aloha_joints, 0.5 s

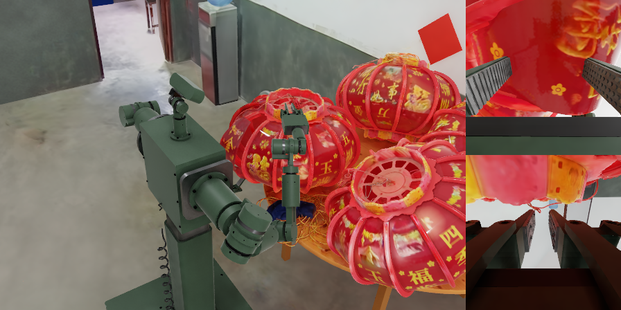R joints 148 -114 56 83 29 -53 -2, 603 122 441, 50 87 -7, -87 50 -1, 19. L joints -84 -114 69 -36 -144 109 94, 424 220 118, 67 -5 74, -73 9 68, 85. Torso joints 92. Base. Head 0 34. Camera -432 -1133 1298, 43 71 -56, 86 -52 0
[-1.471, -1.986, 1.210, -0.627, -2.508, 1.900, 1.645, 1.00, 2.580, -1.983, 0.978, 1.451, 0.509, -0.928, -0.033, 0.22, 0.092, 0.000, 0.000, 0.000, 0.000, 0.588]

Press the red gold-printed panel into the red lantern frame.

[-1.471, -1.986, 1.210, -0.627, -2.508, 1.900, 1.645, 1.00, 2.571, -1.983, 0.975, 1.447, 0.509, -0.919, -0.042, 0.23, 0.092, 0.000, 0.000, 0.000, 0.000, 0.588]
